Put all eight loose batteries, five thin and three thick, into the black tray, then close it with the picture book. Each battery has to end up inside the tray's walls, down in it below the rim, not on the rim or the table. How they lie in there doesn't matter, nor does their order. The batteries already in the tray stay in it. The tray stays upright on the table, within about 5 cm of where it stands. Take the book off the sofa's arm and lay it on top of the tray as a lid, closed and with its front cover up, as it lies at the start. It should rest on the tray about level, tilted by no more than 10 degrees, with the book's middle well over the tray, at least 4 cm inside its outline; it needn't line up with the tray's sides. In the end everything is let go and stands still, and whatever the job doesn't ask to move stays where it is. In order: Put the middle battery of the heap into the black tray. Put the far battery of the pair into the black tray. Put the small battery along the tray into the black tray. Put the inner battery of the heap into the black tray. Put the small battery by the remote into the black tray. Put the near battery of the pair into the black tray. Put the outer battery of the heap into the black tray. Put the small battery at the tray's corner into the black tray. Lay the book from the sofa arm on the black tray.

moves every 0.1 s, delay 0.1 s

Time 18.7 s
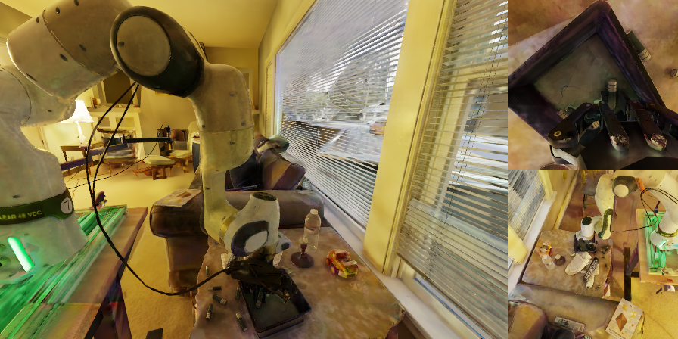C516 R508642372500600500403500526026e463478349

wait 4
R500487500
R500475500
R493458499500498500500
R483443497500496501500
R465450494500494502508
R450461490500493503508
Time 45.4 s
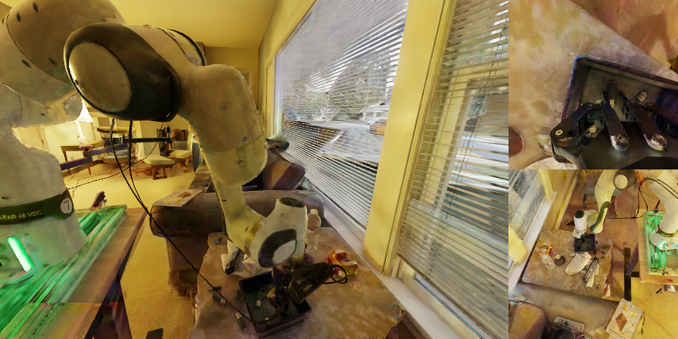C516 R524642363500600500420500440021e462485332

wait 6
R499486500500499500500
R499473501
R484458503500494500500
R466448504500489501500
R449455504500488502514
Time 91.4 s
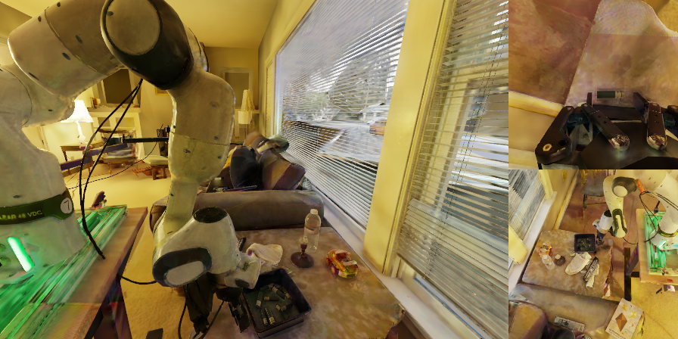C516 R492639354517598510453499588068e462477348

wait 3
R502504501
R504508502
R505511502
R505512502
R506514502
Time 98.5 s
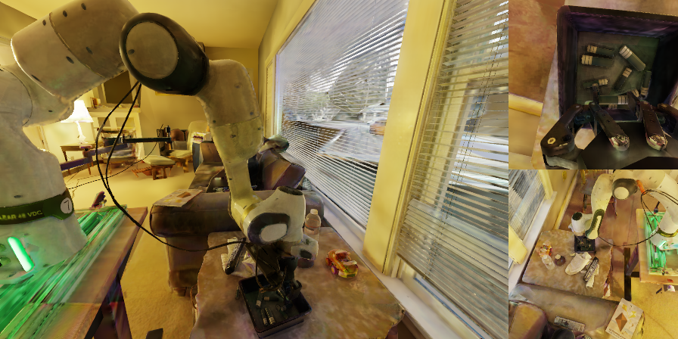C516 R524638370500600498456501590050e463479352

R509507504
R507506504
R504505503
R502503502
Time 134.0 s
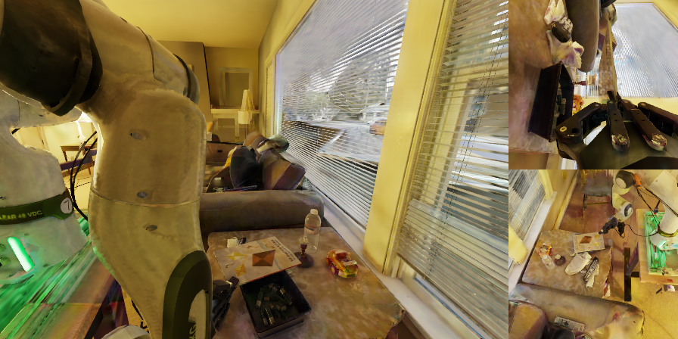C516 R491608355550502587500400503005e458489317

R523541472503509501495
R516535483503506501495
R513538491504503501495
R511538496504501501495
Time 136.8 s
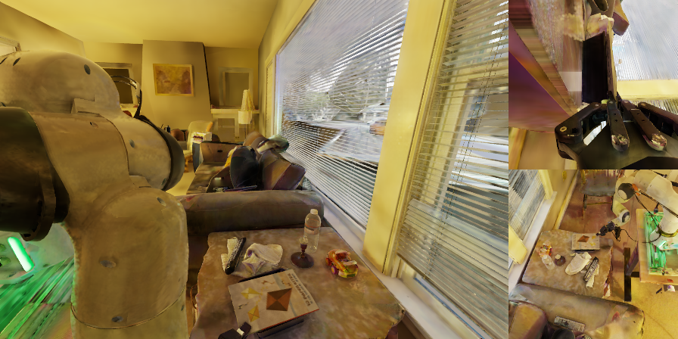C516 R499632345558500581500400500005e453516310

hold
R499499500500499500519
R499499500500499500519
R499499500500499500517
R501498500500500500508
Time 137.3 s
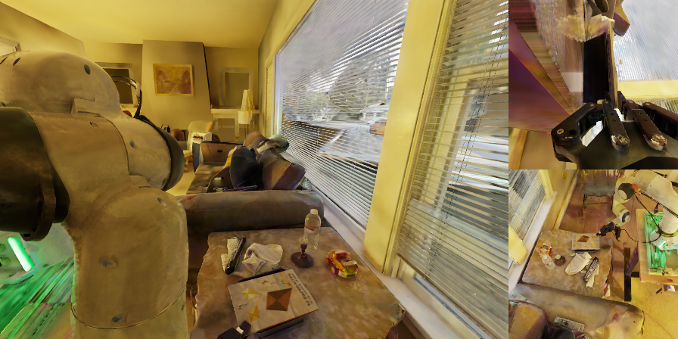C516 R499633345558500581501400500020e453515310

R501497500
R501497500
R501497500
R501497500
R501497500
R501497500
R500498500
R494498493
R488499485
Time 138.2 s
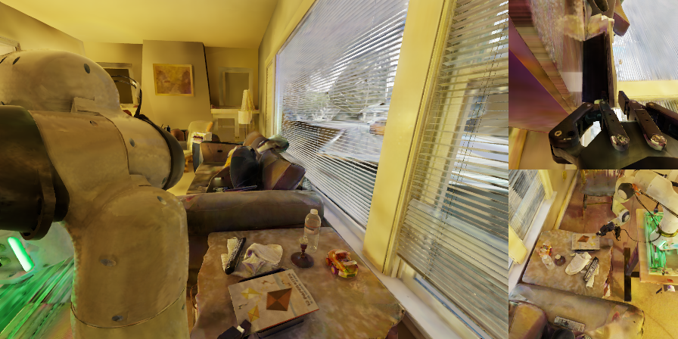C516 R499633344558500581501400500024e453515310

R482499477
R478497473
R475494468
R473491466
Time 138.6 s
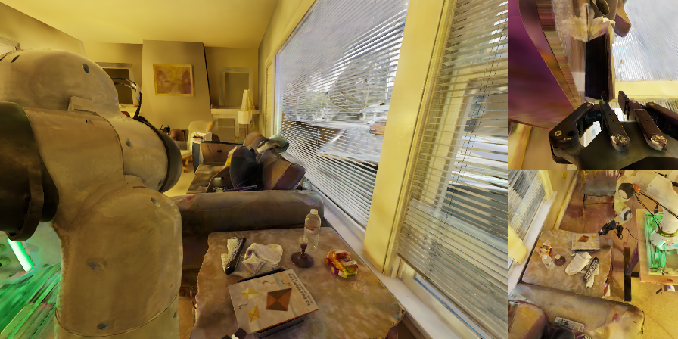C516 R495633339557503582502400502024e452515308

R474478468502501498500e487487474
R477465471502501498500e490474476
R483457479502501498500
R489454485
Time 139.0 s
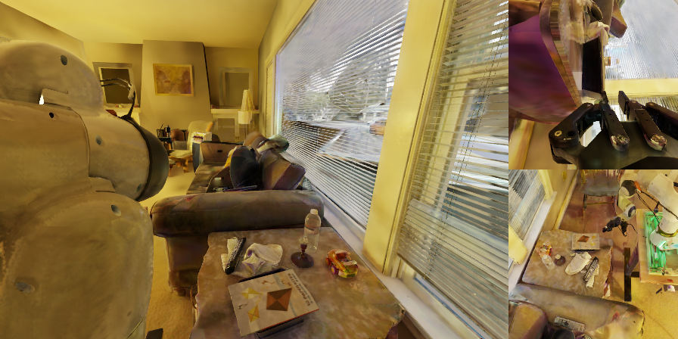C516 R488629329557502582502400501024e449512303

R493465495
R495476501
R495487504
R494493505
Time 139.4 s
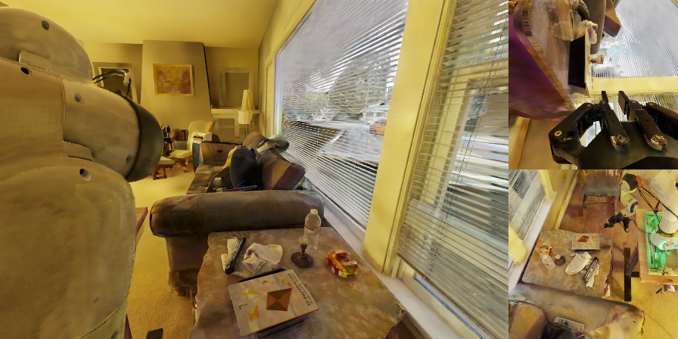C516 R487620325558502582502400500024e449505300

R494496505
R495496504
R497496503
R499497502
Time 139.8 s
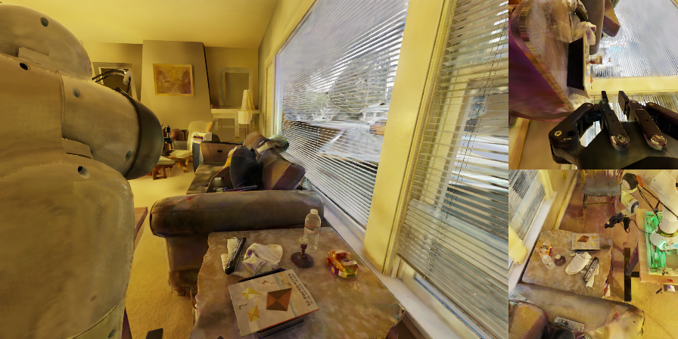C516 R486619326558501581502400500024e449504300

R500498501
hold
hold
hold
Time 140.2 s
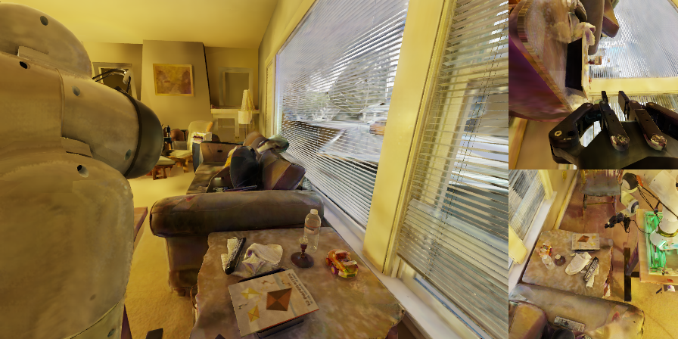C516 R486618326558500582501400500024e449504300

hold
hold
hold
hold
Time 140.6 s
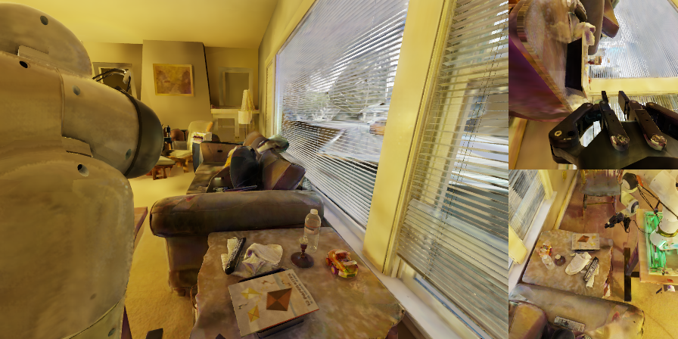C516 R486618326558500582500400500024e449504300

hold
hold
hold
hold
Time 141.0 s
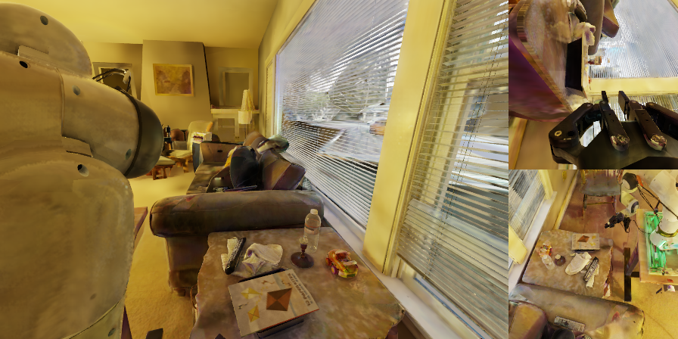C516 R486618326558500582500400500024e449504300

hold
hold
hold
hold
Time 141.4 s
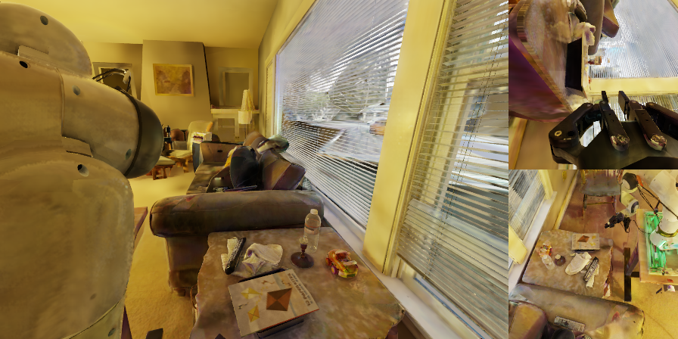C516 R486618326558500582500400500024e449504300

done
